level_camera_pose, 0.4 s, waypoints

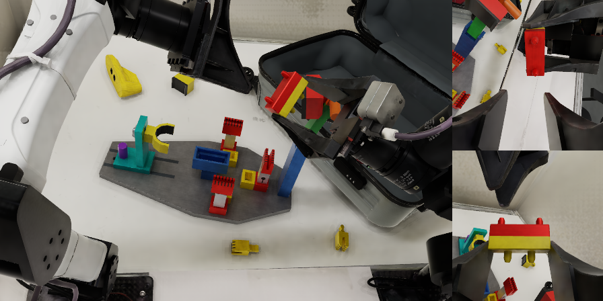R 140 367 412, -88 -25 40, 47 -56 68, 60. L 59 346 418, 94 33 9, 28 -61 -74, 39. Camera 710, 10 76 64, 99 -13 0
R535592353412475540547444568060 L515587354594533509528439426039

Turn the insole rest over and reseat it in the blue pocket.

R533597356411488545540432562019 L494590365580543542560443444040
